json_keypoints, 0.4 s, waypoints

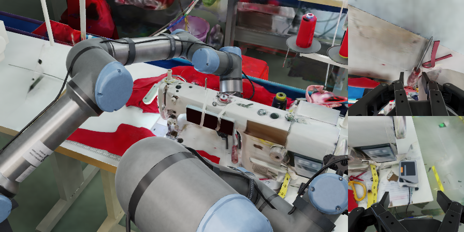R 604 -437 156, 60 14 -79, 24 -97 0, 87. L 698 -66 22, -47 -51 -72, 74 -67 -1, 35. Camera -138 -634 1032, 53 53 -66, 71 -70 0
{"right": {"points": [532.0, -454.7, 250.5, 591.3, -385.4, 156.0, 616.6, -489.3, 156.2]}, "left": {"points": [754.5, -5.0, 108.6, 718.5, -84.8, 21.9, 677.4, -47.6, 22.5]}}

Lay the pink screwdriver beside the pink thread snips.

{"right": {"points": [531.8, -454.7, 250.3, 591.1, -385.0, 155.8, 616.6, -489.6, 156.0]}, "left": {"points": [753.8, -6.3, 105.9, 704.6, -74.3, 19.5, 689.8, -60.8, 19.8]}}
